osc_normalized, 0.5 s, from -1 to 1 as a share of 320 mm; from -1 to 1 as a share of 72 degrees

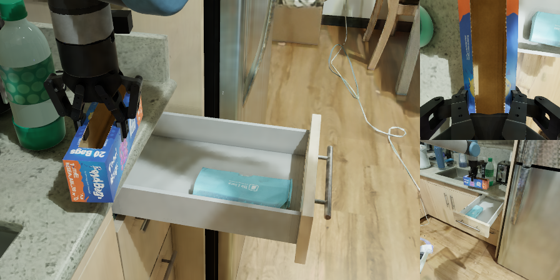R 717 20 97, -1 0 -100, -94 -35 1, 48. Camera 327 478 511, 34 -73 -60, -91 -42 0

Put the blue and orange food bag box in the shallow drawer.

[-0.203, -0.418, -0.005, 0.000, -0.003, 0.472, 0.81]
